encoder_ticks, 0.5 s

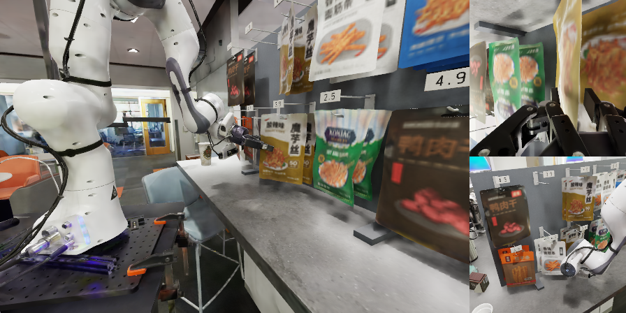R joints 1 12 36 -139 -102 111 146, 552 160 184, 80 -50 -32, 53 85 2, 34. Camera 316 -531 291, 13 97 -19, 99 -14 -3
2061,2186,2455,472,886,3312,3711,34

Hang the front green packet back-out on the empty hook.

2025,1973,2433,486,1130,3533,3427,34
